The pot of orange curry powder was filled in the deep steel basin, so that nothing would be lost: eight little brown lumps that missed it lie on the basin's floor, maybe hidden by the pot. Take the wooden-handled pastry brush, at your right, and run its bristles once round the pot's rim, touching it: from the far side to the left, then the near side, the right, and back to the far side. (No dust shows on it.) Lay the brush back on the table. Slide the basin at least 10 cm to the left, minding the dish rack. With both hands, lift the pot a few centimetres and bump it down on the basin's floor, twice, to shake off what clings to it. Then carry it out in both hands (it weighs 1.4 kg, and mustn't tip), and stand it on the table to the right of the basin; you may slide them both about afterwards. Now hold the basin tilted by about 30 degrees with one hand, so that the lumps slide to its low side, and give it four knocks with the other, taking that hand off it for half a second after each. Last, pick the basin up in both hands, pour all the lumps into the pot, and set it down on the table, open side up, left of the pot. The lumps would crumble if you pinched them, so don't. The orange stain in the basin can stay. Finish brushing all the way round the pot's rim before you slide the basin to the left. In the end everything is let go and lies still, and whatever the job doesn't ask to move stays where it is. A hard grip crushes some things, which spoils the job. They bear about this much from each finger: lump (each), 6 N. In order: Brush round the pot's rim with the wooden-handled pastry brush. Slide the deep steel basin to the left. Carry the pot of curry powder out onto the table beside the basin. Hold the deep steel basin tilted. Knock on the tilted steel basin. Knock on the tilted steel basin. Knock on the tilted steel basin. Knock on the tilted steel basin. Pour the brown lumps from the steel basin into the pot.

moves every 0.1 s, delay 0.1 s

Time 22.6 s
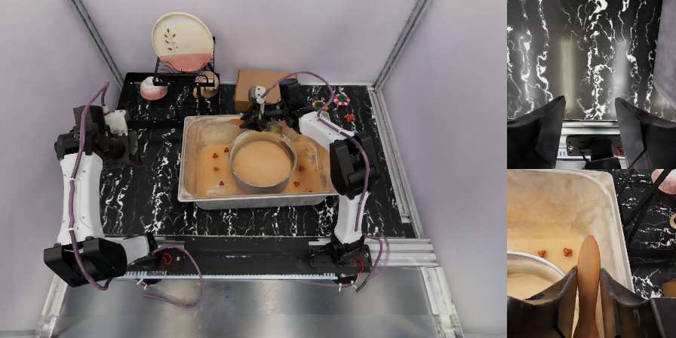C561 R485691402402520500497486599023 L407684360502587549600496503053

R452489488496482513490
R458497489495489509490
R463503491494494506490
R474500489494495503490
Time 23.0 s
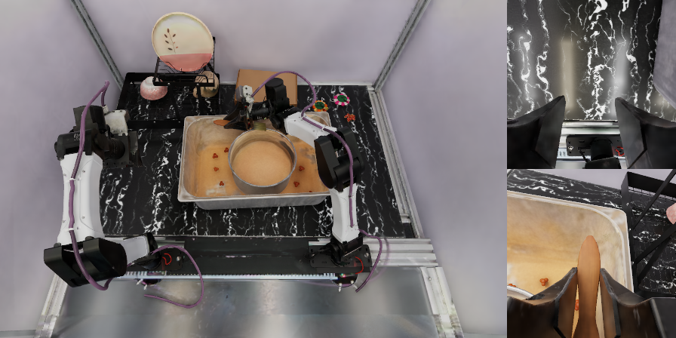C561 R473690400401511490488485598023 L407684360502587549600496503053

R481495488495496502490
R489495491496497500490
R493496495496498500490
R496498497496498499490
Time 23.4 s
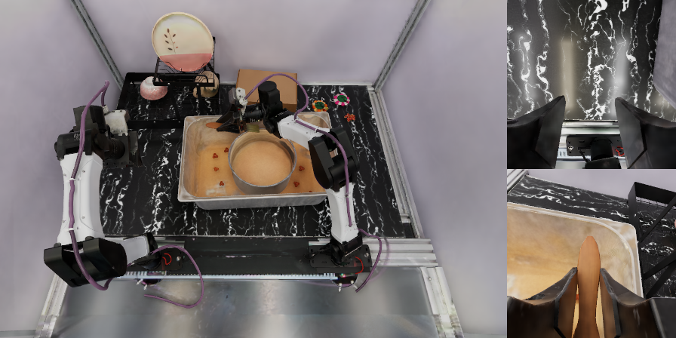C561 R468689398401509486485486598023 L407684360502587549600496503053

R496498497496498499490
R496498497496498499490
R496498497496499499490
R497500497496499499490
R498504496495499499490
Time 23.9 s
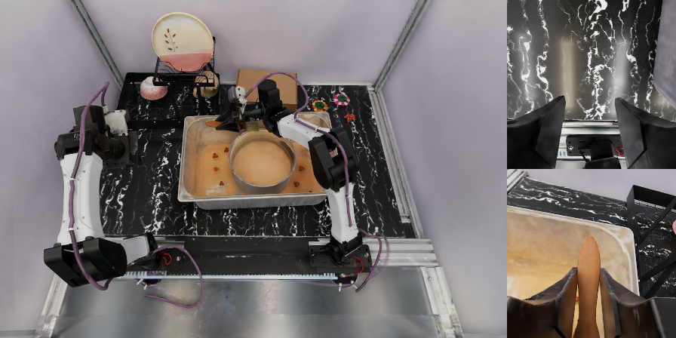C561 R468688398401508486485486598023 L407684360502587549600496503053

R499505497496499499490
R500504499
R500504500
R500503500
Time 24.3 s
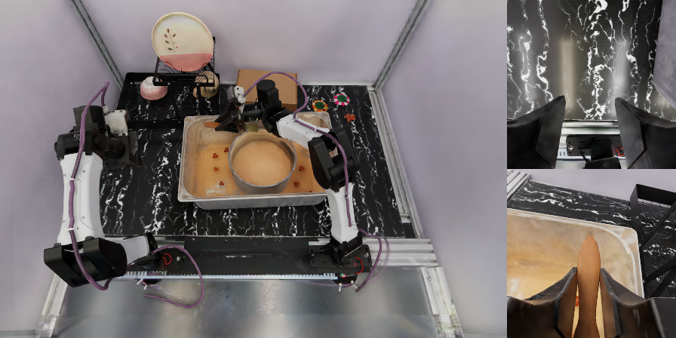C561 R467688397401508486485489598023 L407684360502587549600496503053

hold
hold
hold
hold
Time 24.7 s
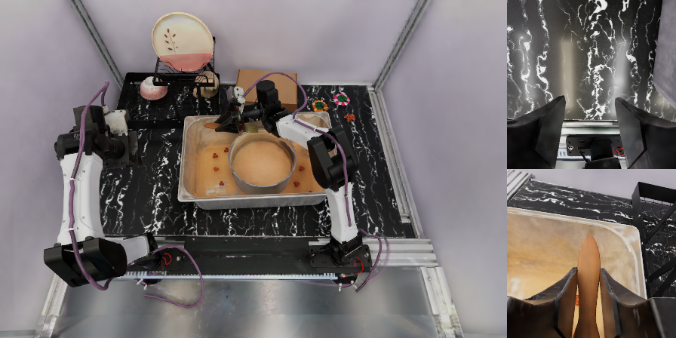C561 R467689397401509485484490598023 L407684360502587549600496503053

hold
R506482499
R511466498502500501490
R522461498499503499490
R533458499498507498490
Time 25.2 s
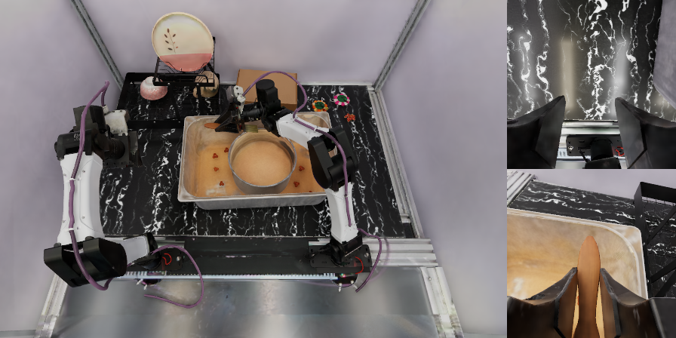C561 R467688396402509484483492598023 L407684360502587549600496503053

R549453502500513499490
R561452508503519501490
R574470508502525499490
R581487508499529498490
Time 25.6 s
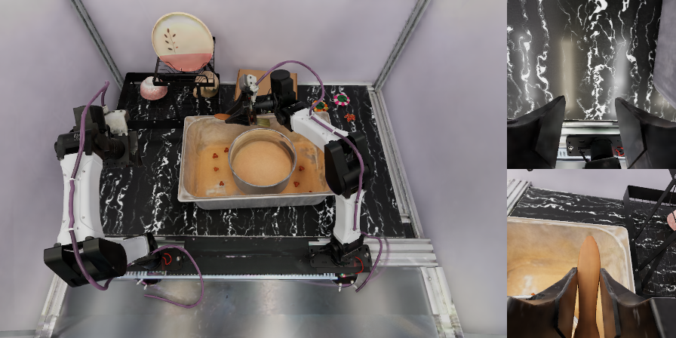C561 R479676397401509494493493599023 L407684360502587549600496503053

R584501506496530496490
R585507505494531496490
R585507504495530496490
R585508501494530496490
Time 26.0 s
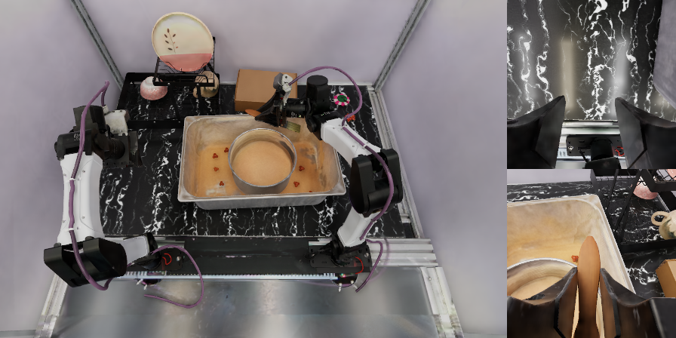C561 R505675398403513520520497598023 L407684360502587549600496503053

R585509500494530495490
R584511499494530495490
R584511498494529495490
R584512498494529495490
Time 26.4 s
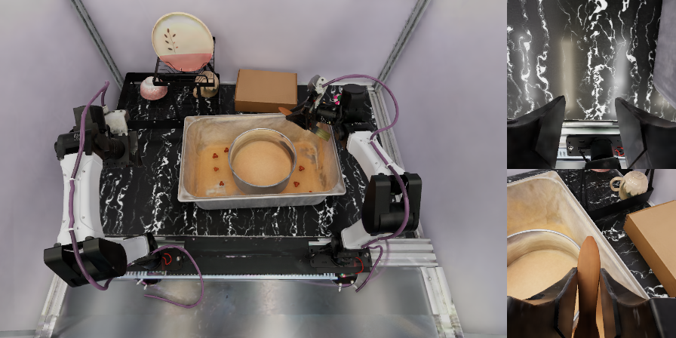C561 R534675399415518550551501586023 L407684360502587549600496503053

R585507501495529495490
R585503503497529494490
R586511505495529494490
R587518507493529494490
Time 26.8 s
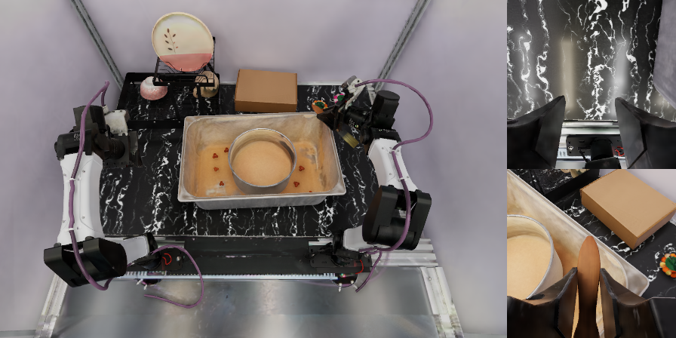C561 R556676401430522568571504571023 L407684360502587549600496503053

R588522506493530495490
R589524506493531495490
R585526507496531494490
R581527508499532492490
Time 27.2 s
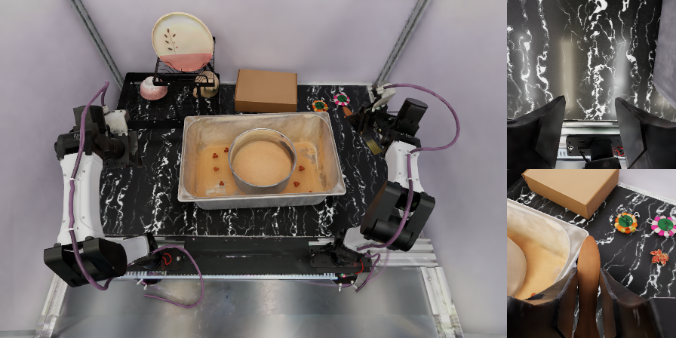C561 R582681402454530584588507546023 L407684360502587549600496503053

R565535508502530491490
R553545508504529491490
R536558505504524493490
R529561504505521494490
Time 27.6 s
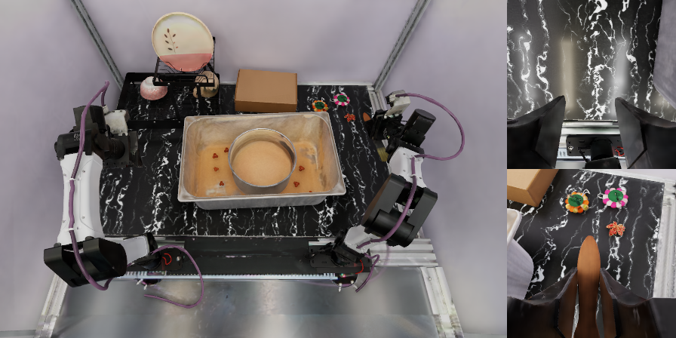C561 R599693403478534592597503522023 L407684360502587549600496503053

R520558502506514494490 L505501500
R512553501507509494490 L510502500
R506546500507505494490 L523505501
R502542499506502495490 L534507501
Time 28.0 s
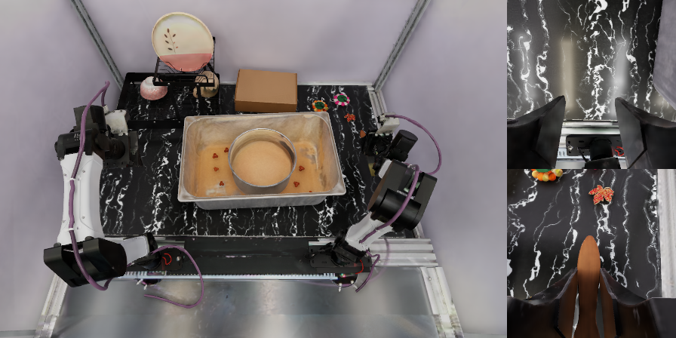C561 R603716401489537592599503511023 L407684360502587549600496503053

R501533498505501496490 L543510500
R501527498504501497490 L544511499500496500500
R501518499504501497490 L542511499500494500500
R501514499504501497490 L541512500500493500500
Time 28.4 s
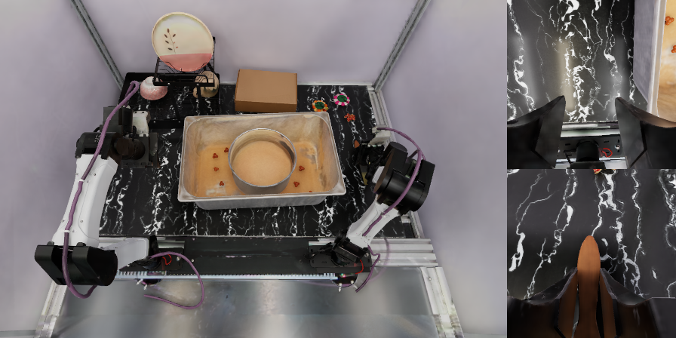C561 R603730401489539592599504510023 L422686360505587548600496498053

R501506499504501497490 L539512501500493501500
R501499499504501497490 L538514501500493501500
R500498497502501497520 L529514502499493501500
R500499496502501498520 L520512502499492501500
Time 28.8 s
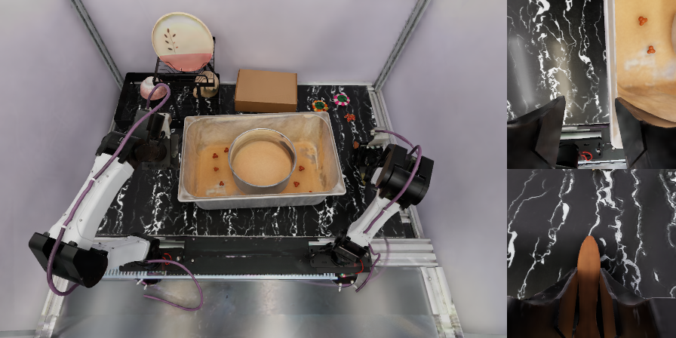C561 R603732402489537592599503510023 L436688360505587549600496497053

R499489495500501499519 L508509502500493501500
R499478495498501500500 L501507501500494502500
R498463493 L499506501500496502500
R499449494498501500500 L499506499500497502500
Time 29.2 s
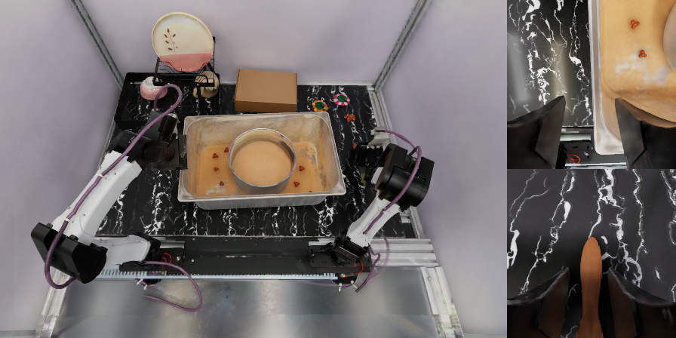C561 R603731401489539592599504510041 L439689360503587549600495502053

R501448499502501497500 L499506499
R502458500504501497500 L499506499
R501481498502501498500 L499506499
R500495496 L499504499
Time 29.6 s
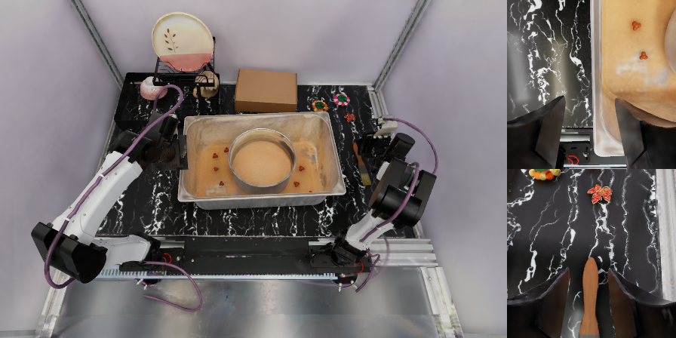C561 R603716402490535593599501510041 L439690360502587549600496503053

R500496497 L499502499
R501494498 L500501500
R501494499
R502493499502501498500
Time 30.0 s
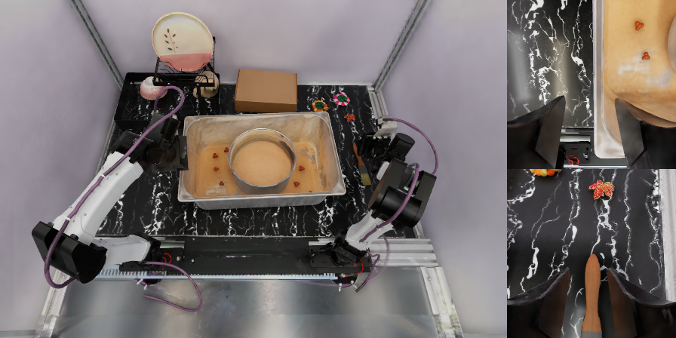C561 R603717401489537592599503510041 L439690360501587549600497504053

R502493499502501498500
R502493499
R501496499
hold
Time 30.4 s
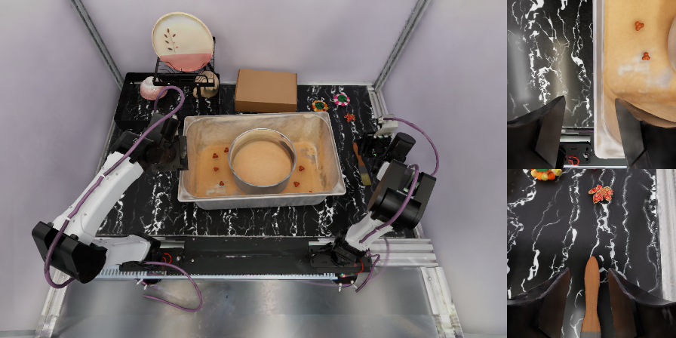C561 R603714401490535593599501510041 L439690360501587549600497504053

R501503499
R500504499
R500504499
R499504499
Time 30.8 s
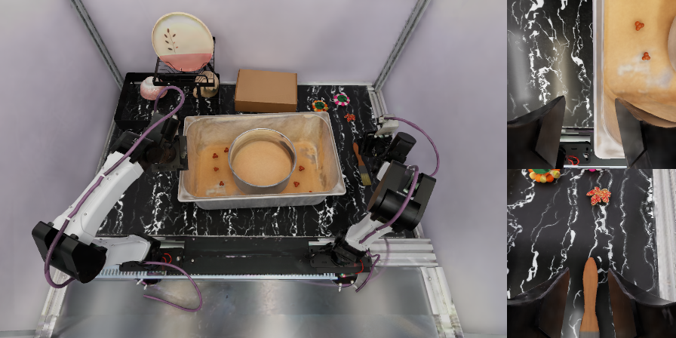C561 R603714401491535593600500509041 L439691360501587549600497504053

R499503499
R499503499
R499502499
hold
hold
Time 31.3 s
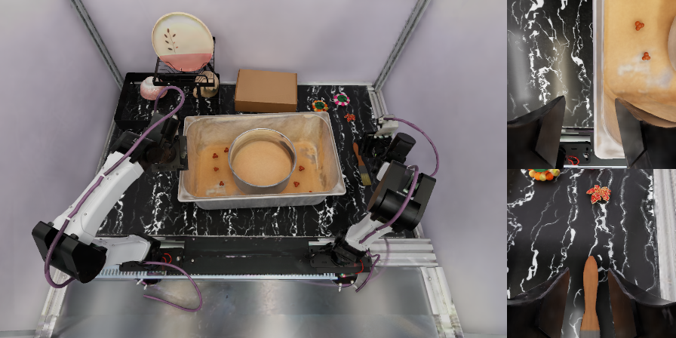C561 R603715401491536593600501509041 L439691360501587549600497504053

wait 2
L503504501502499499500
L505508502504498498500
L509517503505498498500
L511521504506498497500
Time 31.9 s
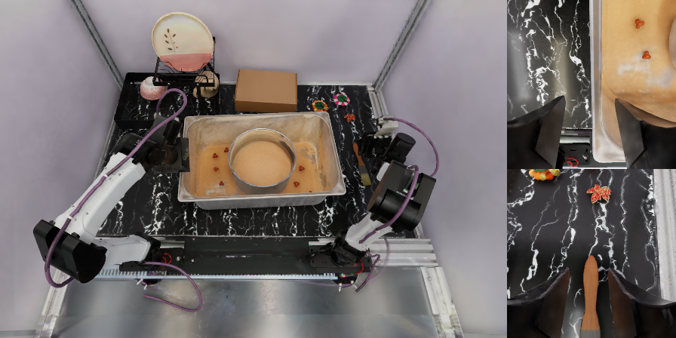C561 R603715401491536593600501509041 L440694360501588548600497504053

R499491501501501500500 L509524504506498498470
R498481502 L506526503504499498470
R495475501500502500500 L501518502503499499479
R493471499499502501500 L499510501502499500500
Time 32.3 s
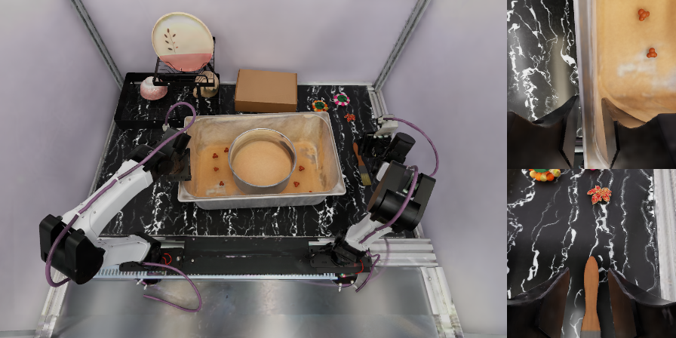C561 R603714401491535593600500509041 L442705358501588547600498503024

R491466498497503502500 L496500502
R490463497496503502500 L493496502503499499500
R488457496495503502500 L485495499
R486453495496503502500 L479494497
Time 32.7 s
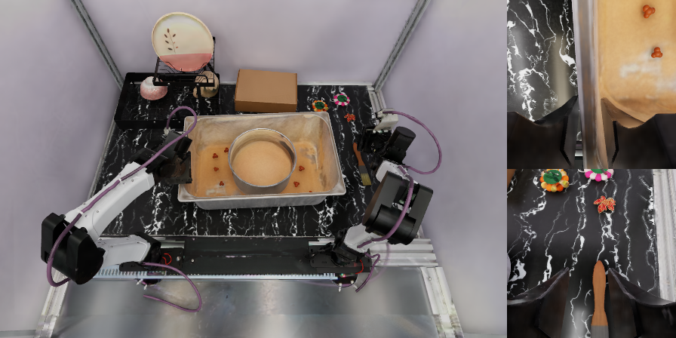C561 R599705400492536593600500509041 L442707358501588547600497502024

R484453494496504502500 L467494494
R482455493496505502500 L456494491
R478463491496506502500 L444495486500500505500
R476469490495506502500 L437496483499500506500
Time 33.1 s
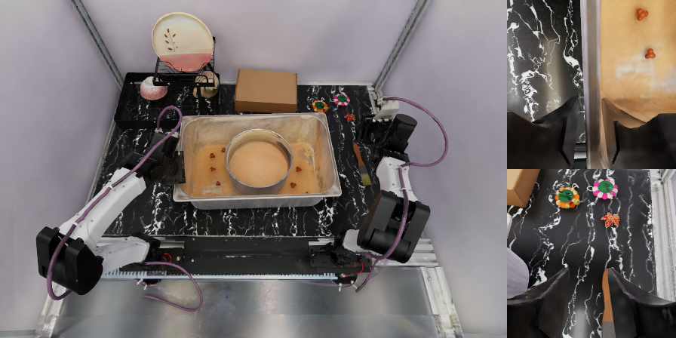C561 R593690400493536593600499508041 L437707358506587549600491503025

R473483485494508502500 L435497480498501506500
R471494482492509502500 L437499477498502506500
R468498481492509501500 L440501475497504506500
R466500481493509501500 L443501475496506505500
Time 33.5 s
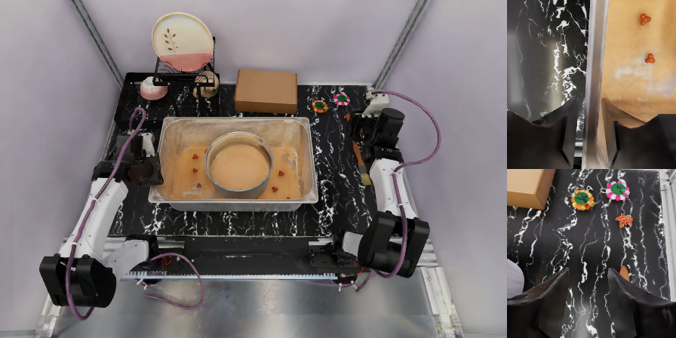C561 R581684397494538592600500507041 L418705356503586551599492507025

R465498482493510501500 L445502476496507504500
R465495483494510501500 L446501476496507504500
R464504485492510500500 L446500478497507504500
R465509488490511499500 L447499480497507504500
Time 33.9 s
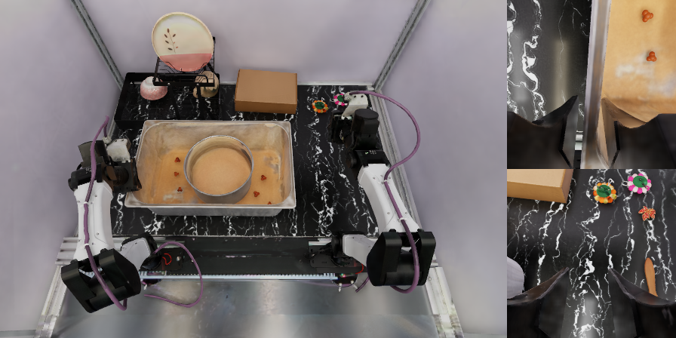C561 R565684393494542590600500506041 L401706350503586550599492508025

R464507488491511499500 L450495483498507504500
R464504489492511499500 L452493486500507504500
R464501487493511499500 L459491489501507505500
R464498487495510499500 L464491491501506505500
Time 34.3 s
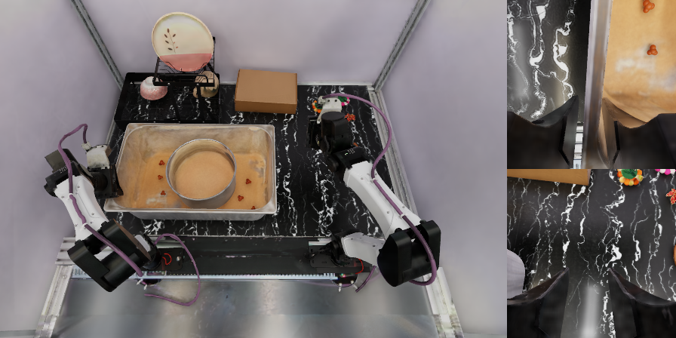C561 R549688388495550586600499506041 L387708346505588548599491506025

R464496486495510499500 L472491494501506505500
R464496486496510498500 L478491495501505505500
R463496486495510498500 L491488502501504504523
R463497485495509498500 L500485507501502504523
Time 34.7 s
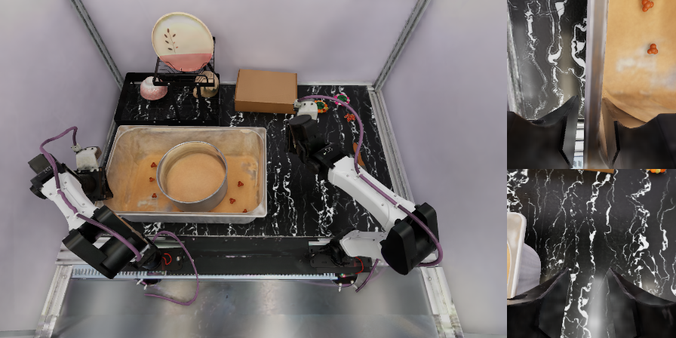C561 R530688383496554584600500505041 L381708344505588547600492503031

R464498485495509497500 L508478504498501500513
R465499484495509497500 L514472501495500496500
R465499484496509496500 L515448499499497497500
R465499484496508496500 L517431499502495499500
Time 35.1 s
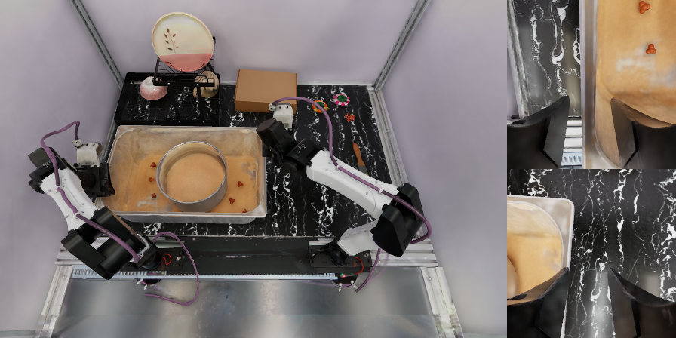C561 R515688379496558581600500505041 L382703346504589546600495501044

R465499486496508496500 L519434512510492501500
R465499487497508496500 L521444524516490503500
R464501490498507496500 L532464537524488503500
R464503491499506496500 L535473550532486504500
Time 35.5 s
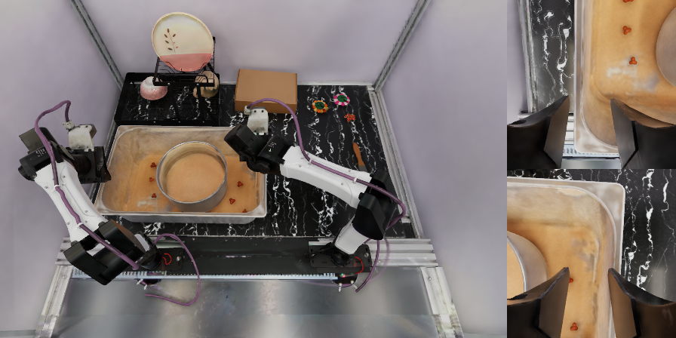C561 R498689374496562579600500505041 L386686351499584554600499504044

R467505493499506496500 L542482555537485503500
R470505496500505497500 L544484555540485502500
R477504499501505497500 L544486551537487501500
R482504501502504496500 L545488547534490500500
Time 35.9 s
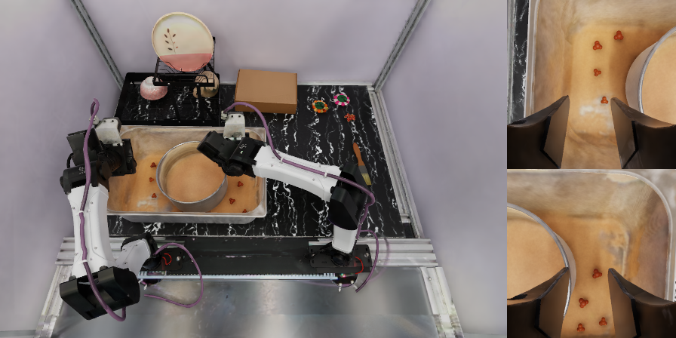C561 R483692371495564577600502505041 L404687363495567574600501506044

R492499502502503496500 L542497533522497499500
R499496503503503496500 L539506520511504499500
R506494503503503496500 L521500512506503499500
R508493504503503496500 L506495509505500499500
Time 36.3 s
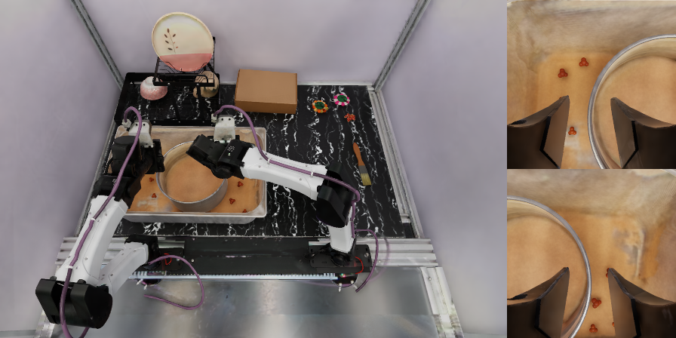C561 R477694371495564576600502505041 L421692370500556583600501500044

R508493504503503496500 L498492507505497499500
R508493504503503496500 L497491505505497499500
R508493504503503496500 L497492504504497499500
R507494503502503497500 L498492504504498499500
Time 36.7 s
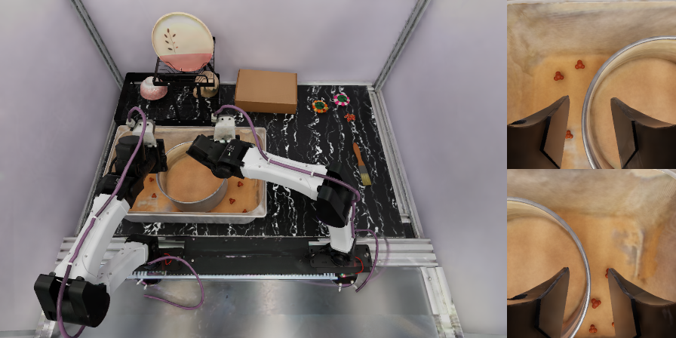C561 R478693371495564577600501505041 L422692371500555584600501499044

R506497502501502497500 L499493504504499499500
R504501501 L499494503503499499500
R503503500 L499496501
R501503500 L499497500
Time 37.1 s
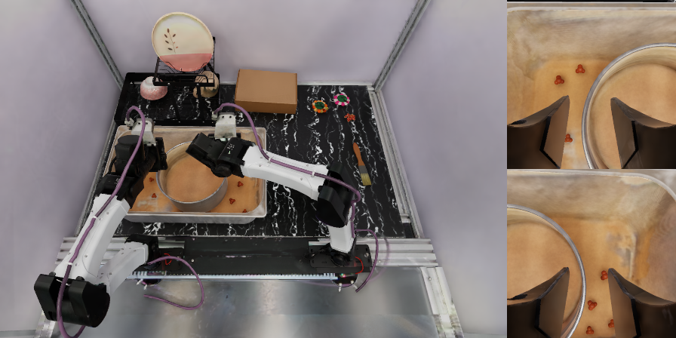C561 R479691371498562578600499503041 L422691372499553585600500500044

L499499499
hold
hold
hold
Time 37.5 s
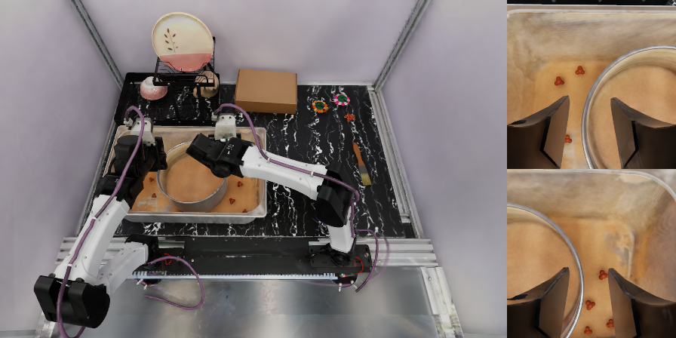C561 R480692371499563578600498503041 L422690372499552586600500501044

hold
R496510499500501501500 L499503498502501500500
R493519498 L498505497504502500500
R490528496501501502500 L496511496504502500500
R488536494 L496514498504502500500
R491540494 L498522502502502501500
